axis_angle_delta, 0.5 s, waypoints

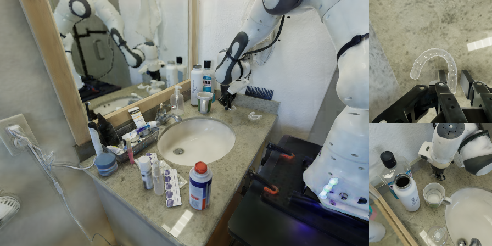R 537 -363 16, -6 -20 -98, 27 94 -21, 25. Camera 93 582 499, 56 -66 -51, -77 -64 -1

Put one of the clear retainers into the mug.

position: 0.2 -0.1 0.0; rotation: -0.54 -0.66 -0.52 0.2; gripper: 2.3
